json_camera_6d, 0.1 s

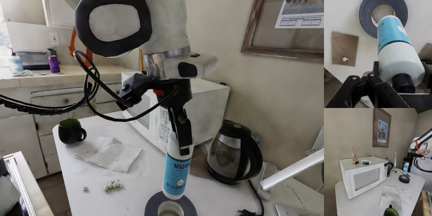R 46 86 383, 17 90 40, -11 -39 92, 62. Camera 502, 8 -92 -38
{"arm": {"position": [0.046, 0.086, 0.383], "rotation": [-0.979, 0.201, -0.033, -0.110, -0.386, 0.916], "gripper": 0.062}}

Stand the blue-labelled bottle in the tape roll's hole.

{"arm": {"position": [0.043, 0.110, 0.384], "rotation": [-0.975, 0.220, 0.002, -0.084, -0.382, 0.920], "gripper": 0.022}}
